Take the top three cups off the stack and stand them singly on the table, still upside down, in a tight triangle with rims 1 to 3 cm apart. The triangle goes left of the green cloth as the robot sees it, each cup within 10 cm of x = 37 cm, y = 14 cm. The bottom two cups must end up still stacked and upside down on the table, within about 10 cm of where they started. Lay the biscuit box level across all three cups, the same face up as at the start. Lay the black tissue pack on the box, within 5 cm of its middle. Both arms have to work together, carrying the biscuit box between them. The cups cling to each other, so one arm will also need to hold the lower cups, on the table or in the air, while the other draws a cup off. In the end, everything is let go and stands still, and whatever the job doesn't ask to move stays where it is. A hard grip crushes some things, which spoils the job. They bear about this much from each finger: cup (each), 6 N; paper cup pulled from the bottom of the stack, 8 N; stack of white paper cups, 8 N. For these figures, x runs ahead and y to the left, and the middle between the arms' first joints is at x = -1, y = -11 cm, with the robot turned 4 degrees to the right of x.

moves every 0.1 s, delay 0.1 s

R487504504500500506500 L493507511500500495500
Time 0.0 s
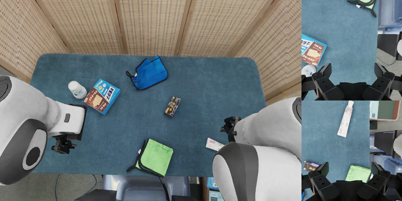C570 R564643264501600498490498401085e553558147 L438643273502600499495499400085e429558156

R475509509501500511500 L487514522500500491500
R466512512501499515500 L482520530500500487500
R463515516501498517500 L480525536499499484500
R462518517501498518500 L479528540498500483500
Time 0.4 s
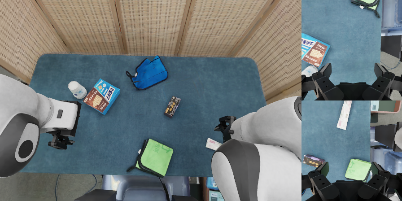C570 R557644265492600498490497401085e554557148 L435646278509600501496501400085e427556160

R462519518501498519500 L479528543498500483500
R471516515501499514500 L485522535498500487500
R471516515501499514500 L485522536498500488500
R469515515502499515500 L486522538499501487500
